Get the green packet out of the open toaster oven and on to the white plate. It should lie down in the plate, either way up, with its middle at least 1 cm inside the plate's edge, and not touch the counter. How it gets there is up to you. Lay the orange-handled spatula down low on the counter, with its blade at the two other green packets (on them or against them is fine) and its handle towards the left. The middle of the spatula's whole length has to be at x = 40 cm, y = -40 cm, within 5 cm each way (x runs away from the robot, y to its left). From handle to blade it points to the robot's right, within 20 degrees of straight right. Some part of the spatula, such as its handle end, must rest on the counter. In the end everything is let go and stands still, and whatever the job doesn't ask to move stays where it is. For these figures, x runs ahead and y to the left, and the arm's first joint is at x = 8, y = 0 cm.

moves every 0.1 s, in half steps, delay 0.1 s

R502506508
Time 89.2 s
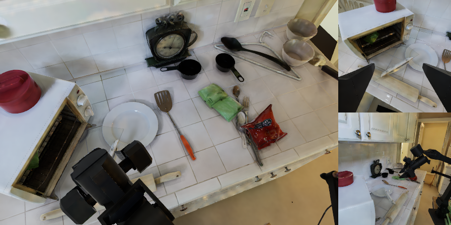C561 R457626286448565556573500568087

R511526533498504497500
R529552564495510491500
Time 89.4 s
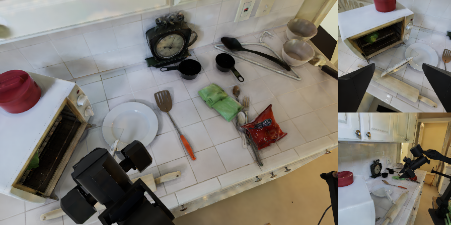C561 R457627286448565555573500568086

R548574590493514488500
R572594604492516486500
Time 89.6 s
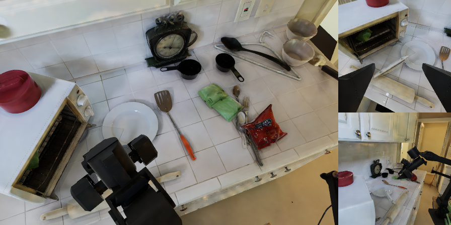C561 R462633294453568556577500564086

R597610608490518487500
R618618604487518489500
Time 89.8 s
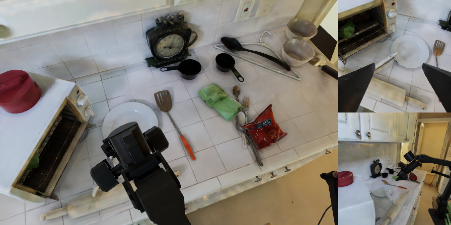C561 R467640302458571556579498561086

R632620589486518492500
R639616569488518495500
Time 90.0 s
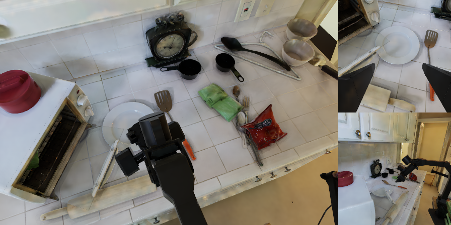C561 R483655314466576555584499554086

R634604546489518497500
R616590527490516499500
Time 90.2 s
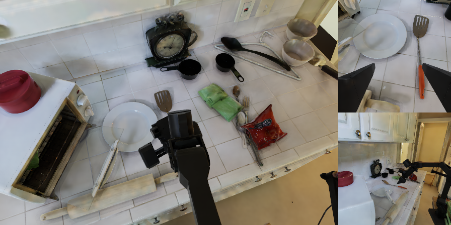C561 R497667320470579554587500549086

R589568512493510499500
R553540505498506501500
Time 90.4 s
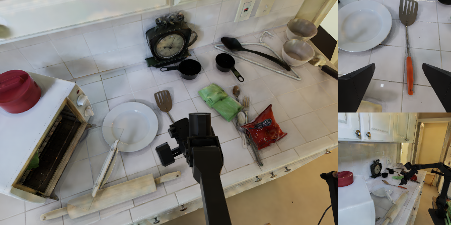C561 R506674321473580553590501544086

R520514503
hold
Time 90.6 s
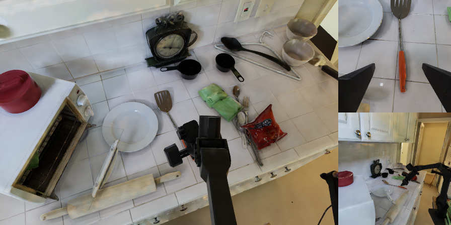C561 R513679322474581553591502542086

hold
hold
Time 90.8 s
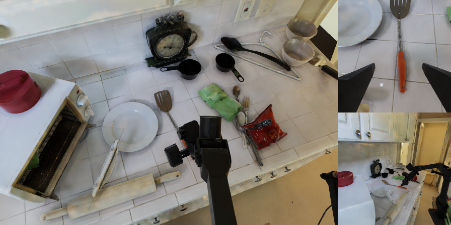C561 R513679322474581553591502542086

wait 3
R503512501500500500460
R507522501500500500460
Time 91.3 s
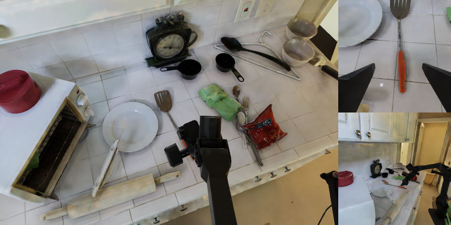C561 R513679322473581553591502542079

R509532500498498501463
R509526500497498499485
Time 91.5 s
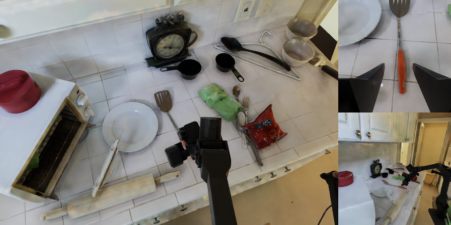C561 R513681322473581553591502542040

R505526502500500500506
R502528503
